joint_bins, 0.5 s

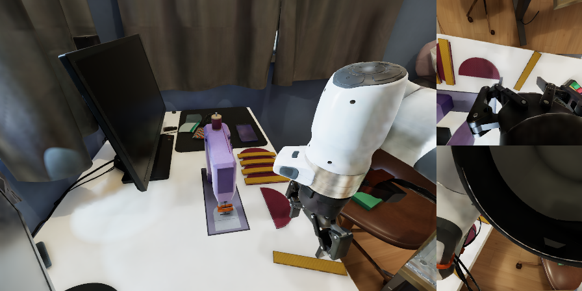R joints 39 17 20 -141 -20 156 1, 220 414 61, 1 -2 -100, -97 24 -1, 89. Camera 98 691 460, 74 -39 -55, -48 -88 -2

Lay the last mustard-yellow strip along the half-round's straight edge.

152 139 111 129 128 139 192 255
